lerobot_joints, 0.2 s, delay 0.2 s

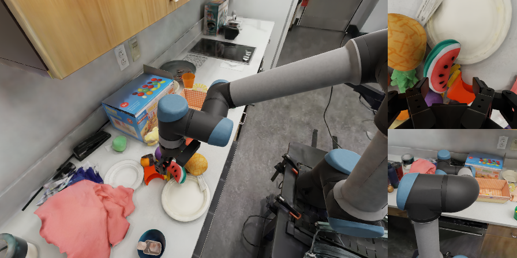R joints -174 -76 105 -127 -90 198, 555 198 103, 11 2 -99, 20 98 4, 67. Camera 342 486 685, 26 -62 -74, -92 -39 0
{"j1.pos": -173.6, "j2.pos": -75.5, "j3.pos": 105.4, "j4.pos": -126.5, "j5.pos": -89.8, "j6.pos": 198.1, "grip.pos": 79}

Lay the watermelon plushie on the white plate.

{"j1.pos": -176.7, "j2.pos": -72.4, "j3.pos": 100.1, "j4.pos": -117.3, "j5.pos": -90.0, "j6.pos": 199.8, "grip.pos": 79}
